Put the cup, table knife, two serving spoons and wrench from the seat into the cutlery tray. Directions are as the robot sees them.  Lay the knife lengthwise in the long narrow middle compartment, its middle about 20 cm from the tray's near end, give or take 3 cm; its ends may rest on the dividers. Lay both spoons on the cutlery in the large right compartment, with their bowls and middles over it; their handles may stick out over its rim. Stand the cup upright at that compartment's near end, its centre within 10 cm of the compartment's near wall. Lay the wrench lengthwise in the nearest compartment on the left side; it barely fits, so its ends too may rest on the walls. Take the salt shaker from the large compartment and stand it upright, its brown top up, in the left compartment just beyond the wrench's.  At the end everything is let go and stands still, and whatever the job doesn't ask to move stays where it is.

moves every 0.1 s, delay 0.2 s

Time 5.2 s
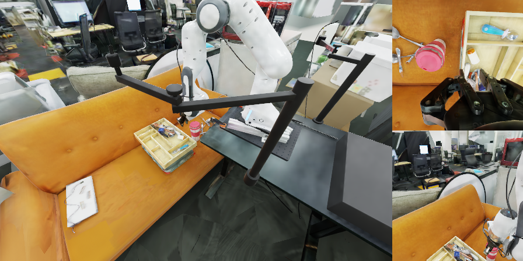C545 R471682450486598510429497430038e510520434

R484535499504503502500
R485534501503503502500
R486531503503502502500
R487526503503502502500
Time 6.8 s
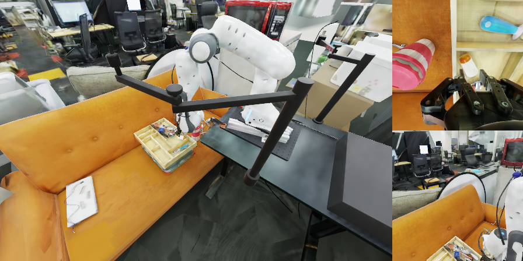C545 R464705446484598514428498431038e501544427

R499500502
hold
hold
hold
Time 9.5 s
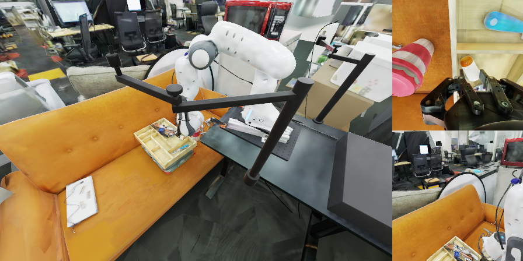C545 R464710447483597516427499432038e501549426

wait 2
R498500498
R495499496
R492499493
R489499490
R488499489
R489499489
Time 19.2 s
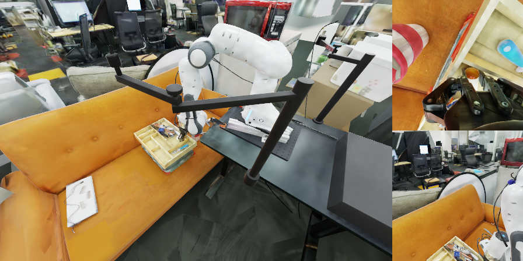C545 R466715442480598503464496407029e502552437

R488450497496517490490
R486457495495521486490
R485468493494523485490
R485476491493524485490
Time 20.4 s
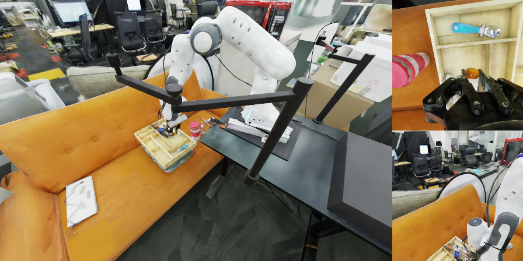C545 R452696440508599492417502445029e503534428

R475492488484525492490
R474494488483526493490
R473495486482526494490
R471495484481526495490
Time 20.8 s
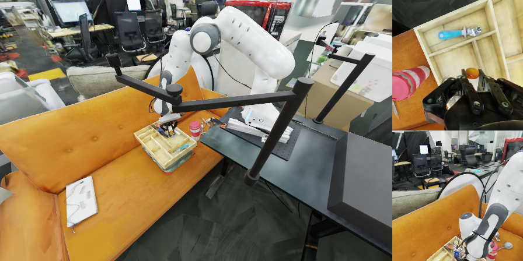C545 R447693439512597480406504466029e504535432

R470494483480525497490
R468493483480525498490
R468492483480525499490
R467492483480525500490
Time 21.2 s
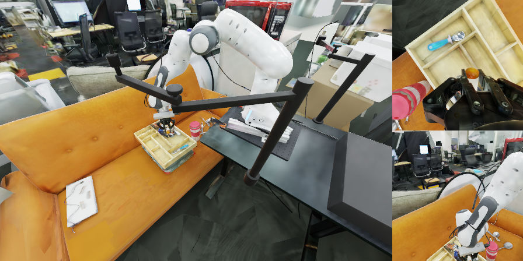C545 R442692438510594467401506487029e504538437

R467491482479525501490
R467490483479525502490
R466490484479525503490
R465489485479525504490
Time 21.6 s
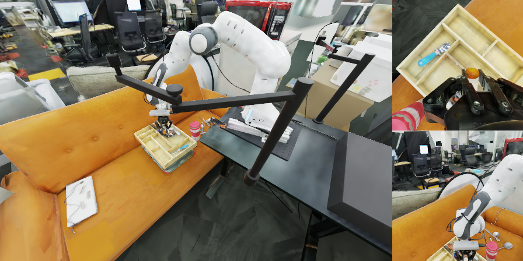C545 R436691436501588453401506511029e505541443

R464488485480525506490
R464488486480526507490
R463489488481526508490
R463490491483526510490
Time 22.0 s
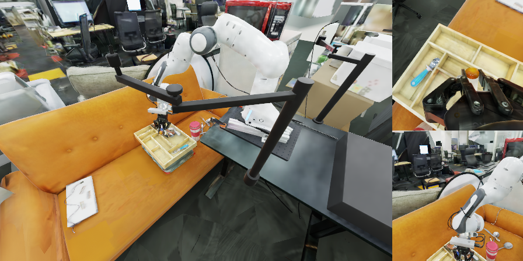C545 R430690433486580442406508533029e506544450

R462491493484525512490
R462491494485525513490
R462492495486525514490
R462492496487525515490
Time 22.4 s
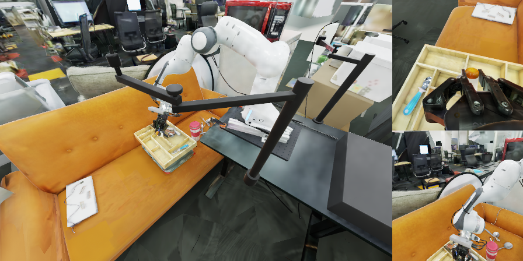C545 R422689430465569437418510557029e509549458

R462494498488526516490
R461495500489526516490
R461498502491527517490e513539520
R460501504492527517490e512543514
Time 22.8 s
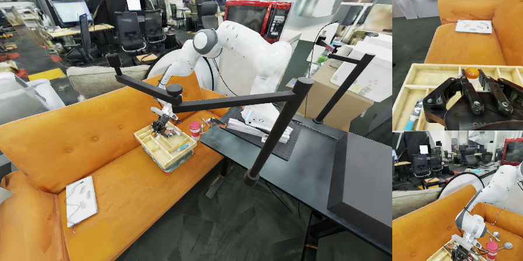C545 R416689428444557440433510573029e512556464

R464511505494523515490
R468517505496519513490
R470519507497515512490
R471516508498513511490e499535487
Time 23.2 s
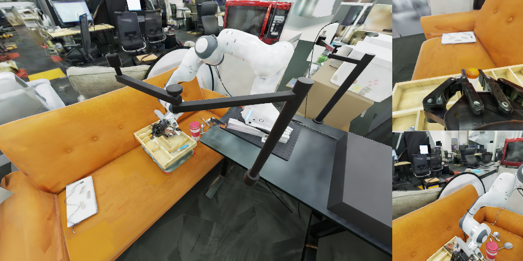C545 R411693426429548449446510584029e515564467

R473508511498511510490e496523486
R476505511500508508490
R478502509501506507490
R479500508501505506490
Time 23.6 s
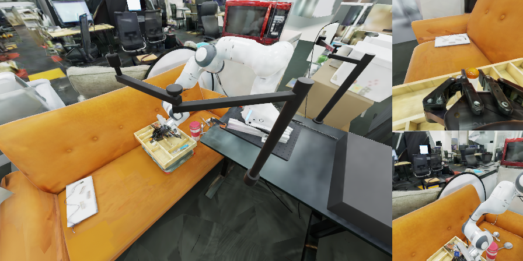C545 R409700425422543455454510588029e515574465

R480500508501504506490e492506483
R482501509501504506490e492505483
R483501508500504506490
R482499507500504505490
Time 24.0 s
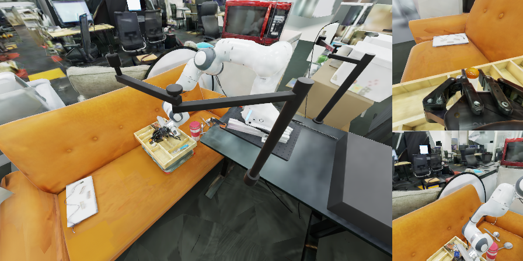C545 R408703425421542456455509589029e514576462

R482496507499504505490
R483494508499504504490e496503491
R483492509498504504490e496501492
R483491508498504504490
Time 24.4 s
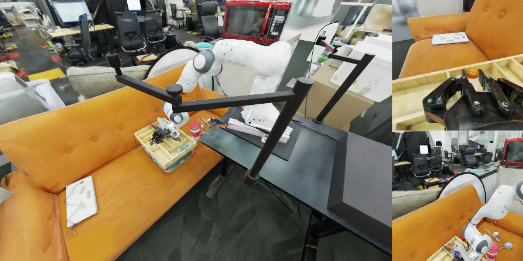C545 R408706425421542456455507589029e512577459

R483489507498504504490
R483489507499504504490
R487491506499503504490
R492494504500502502490
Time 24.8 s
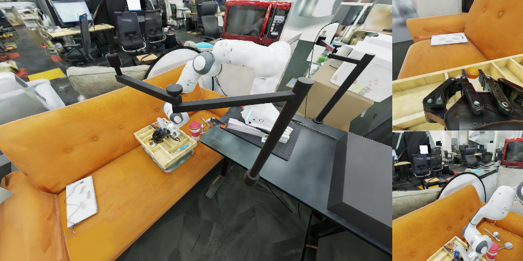C545 R406706426419541457456507590029e512577458

R497497502
hold
hold
hold
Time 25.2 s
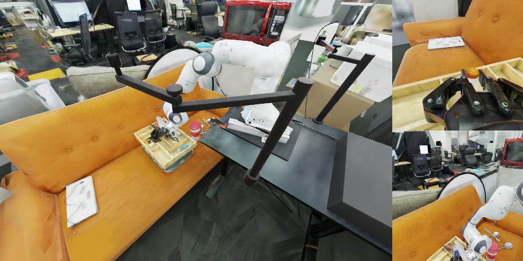C545 R403704427417539459458507591029e511578457

hold
R501502499
R501504497
R501506496
R500508495500499501490
R499509496e495506486
R499510498e495506485
